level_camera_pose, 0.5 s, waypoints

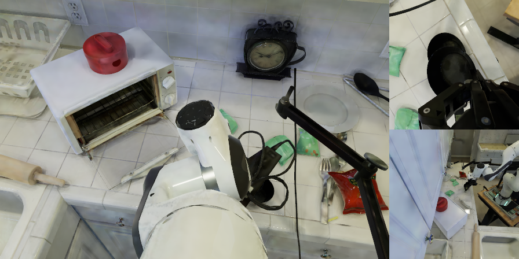R 106 733 352, 31 95 6, -60 25 -76, 3. Camera 840, 0 80 59, 100 0 0
R527683338531595506440525424003

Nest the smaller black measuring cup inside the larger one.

R534683338530595510450525417000
